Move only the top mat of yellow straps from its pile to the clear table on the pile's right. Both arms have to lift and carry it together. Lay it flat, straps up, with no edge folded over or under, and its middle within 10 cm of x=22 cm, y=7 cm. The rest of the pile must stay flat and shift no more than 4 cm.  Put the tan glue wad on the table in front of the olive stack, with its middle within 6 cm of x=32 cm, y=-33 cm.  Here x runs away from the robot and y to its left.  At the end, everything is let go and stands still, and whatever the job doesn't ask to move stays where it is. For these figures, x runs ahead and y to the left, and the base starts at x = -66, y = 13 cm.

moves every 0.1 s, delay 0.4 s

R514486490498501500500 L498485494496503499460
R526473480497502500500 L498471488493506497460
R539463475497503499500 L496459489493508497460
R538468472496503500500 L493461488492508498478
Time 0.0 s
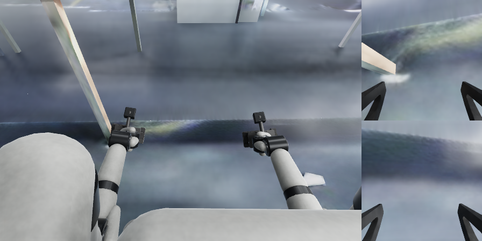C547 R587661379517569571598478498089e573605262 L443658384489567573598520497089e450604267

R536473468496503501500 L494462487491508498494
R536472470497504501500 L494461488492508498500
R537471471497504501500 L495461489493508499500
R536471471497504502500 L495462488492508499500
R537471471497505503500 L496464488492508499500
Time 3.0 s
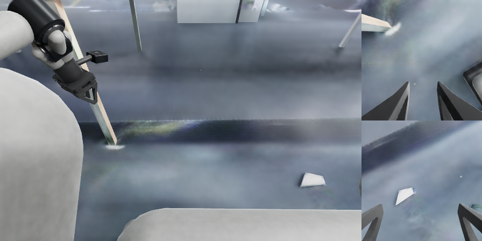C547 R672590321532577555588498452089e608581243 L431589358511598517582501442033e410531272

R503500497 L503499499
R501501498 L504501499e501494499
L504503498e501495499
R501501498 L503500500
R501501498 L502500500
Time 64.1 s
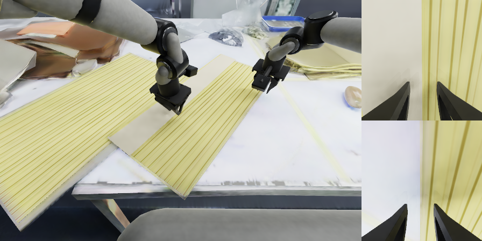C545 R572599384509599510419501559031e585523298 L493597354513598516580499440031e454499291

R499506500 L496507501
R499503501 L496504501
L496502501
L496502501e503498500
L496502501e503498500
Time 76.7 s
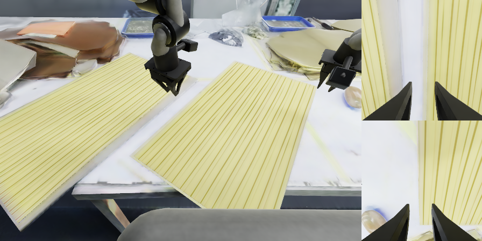C545 R604579361507599510418500557026e601509276 L491578354511598516581501442027e454491285

hold
hold
hold
hold
hold
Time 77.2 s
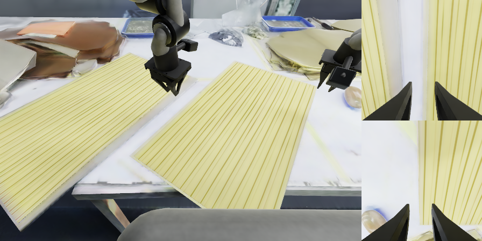C545 R604579361507599510418500557026e601509276 L491578354511598516581501442027e454491285

hold
hold
hold
hold
hold
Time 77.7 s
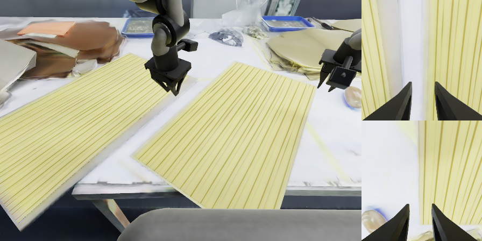C545 R604579361507599510418500557026e601509276 L491578354511598516581501442027e454491285

done
